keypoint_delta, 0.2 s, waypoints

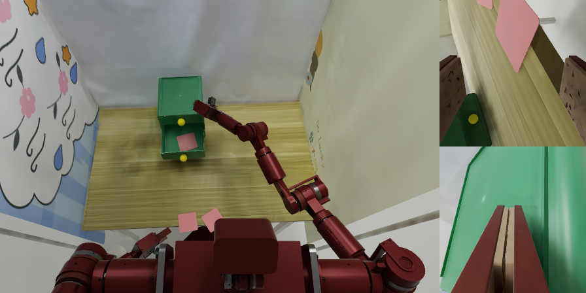R -76 1080 652, -62 41 66, 63 77 11, 0. L -199 1260 162, 67 47 58, -38 88 -28, 49. Camera 1313, 1 92 40, 100 -1 0

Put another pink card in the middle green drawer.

L503496474507501490508492493
